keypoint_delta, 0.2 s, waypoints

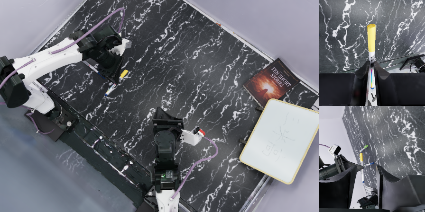R 10 901 122, 15 54 83, 15 82 -55, 39. L -166 974 269, 36 92 -16, 83 -39 -40, 9. Camera 1101, 0 99 17, 100 0 0

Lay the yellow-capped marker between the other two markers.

R501501500501496502502503497 L487510513460520531469506516
